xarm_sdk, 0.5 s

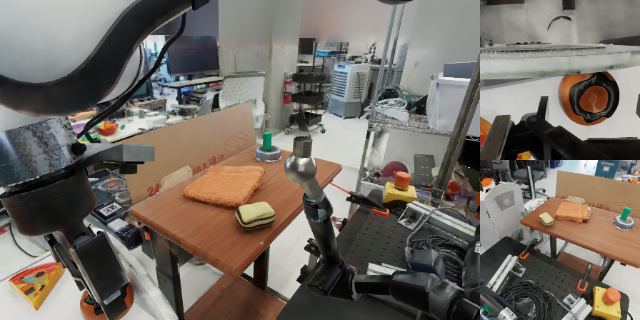R 440 525 103, -23 -9 -97, -97 0 23, 87. Camera 157 597 392, 60 -69 -40, -76 -65 0
arm.set_servo_cartesian([439.6, 524.7, 103.3, 166.6, -5.0, -89.0])
arm.set_gripper_position(842)

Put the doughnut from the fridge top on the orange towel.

arm.set_servo_cartesian([441.1, 519.5, 99.4, 167.6, -5.3, -89.1])
arm.set_gripper_position(458)
